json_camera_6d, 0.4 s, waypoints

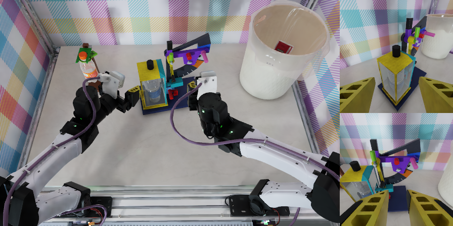R 91 -94 827, -15 -74 65, 99 -14 8, 25. L -137 -96 855, 54 -63 56, 84 46 -29, 62. Camera 948, -1 -50 -87
{"right": {"position": [0.091, -0.094, 0.827], "rotation": [-0.032, -0.657, -0.753, 0.988, -0.137, 0.077], "gripper": 0.025}, "left": {"position": [-0.137, -0.096, 0.855], "rotation": [0.080, -0.627, -0.775, 0.839, 0.463, -0.288], "gripper": 0.062}}

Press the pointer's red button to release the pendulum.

{"right": {"position": [0.092, -0.093, 0.828], "rotation": [-0.036, -0.656, -0.754, 0.988, -0.139, 0.074], "gripper": 0.026}, "left": {"position": [-0.137, -0.096, 0.854], "rotation": [0.082, -0.626, -0.775, 0.837, 0.466, -0.288], "gripper": 0.063}}
